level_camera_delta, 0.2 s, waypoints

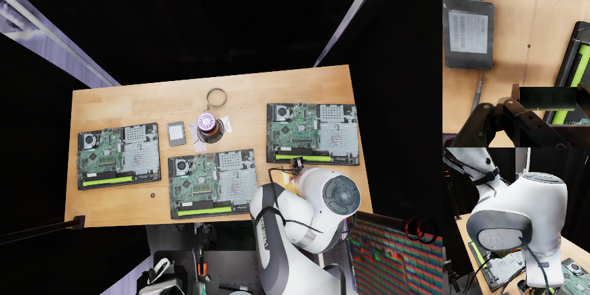R 192 757 23, 1 99 12, -18 -12 98, 66. Camera 861, -8 98 17, 100 8 0

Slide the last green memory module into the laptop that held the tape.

R506502536506529505484
